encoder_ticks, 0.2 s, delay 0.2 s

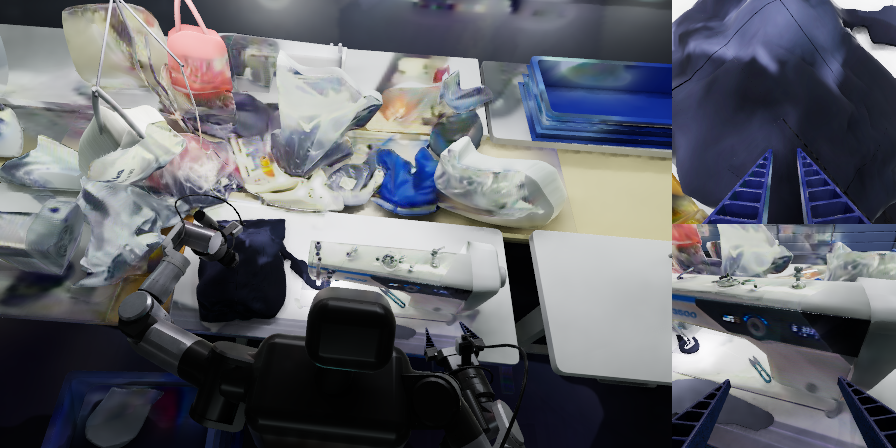R joints 65 -45 -13 -137 5 -16 -46, 243 -314 217, 93 27 -27, 28 -96 -1, 103. L joints -38 71 -32 -83 79 69 105, 439 379 118, 25 -15 -96, -50 -86 0, 26. Camera -154 -4 1401, 52 3 -86, 9 -100 2
2788,1535,1906,485,2104,1867,1519,103,1611,2857,1687,1104,2946,2837,3239,26

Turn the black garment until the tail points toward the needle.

2788,1535,1906,485,2104,1867,1519,103,1625,2904,1714,1051,2978,2851,3213,23
